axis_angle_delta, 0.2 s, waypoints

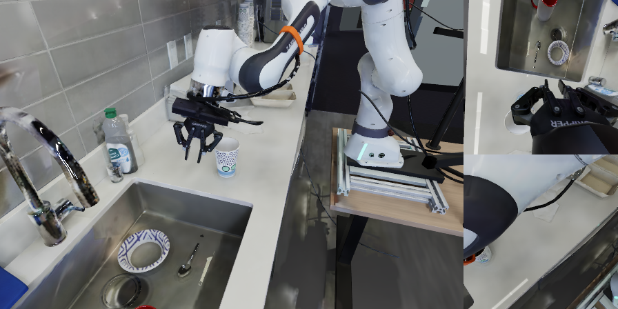R 517 484 305, 16 23 -96, 96 20 21, 33. Camera 214 1039 742, 26 -78 -57, -95 -32 0

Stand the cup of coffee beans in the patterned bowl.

position: -6.9 -8.4 4.4; rotation: -0.56 -0.63 0.54 8.1; gripper: 3.2
